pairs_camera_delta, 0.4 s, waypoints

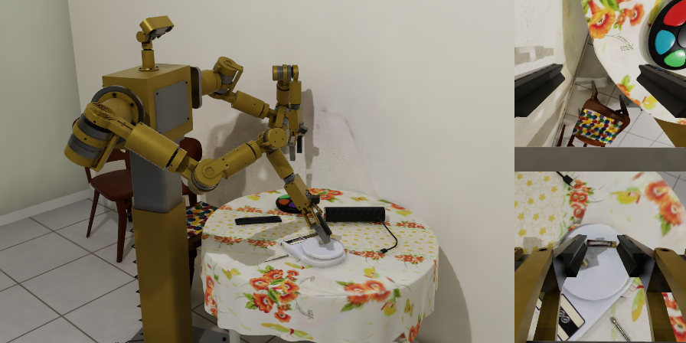R 229 212 1732, 54 82 16, -22 33 -92, 41. L 170 -59 2296, 4 94 35, -35 34 -87, 91. Camera 875, 0 -94 -34

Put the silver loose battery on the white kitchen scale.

R: position x=+9 y=+3 z=+5 rotation rx=+0.4 ry=+0.1 rz=-0.2 grip=-6 | L: position x=+2 y=+6 z=-3 rotation rx=+0.0 ry=+4.5 rz=+1.6
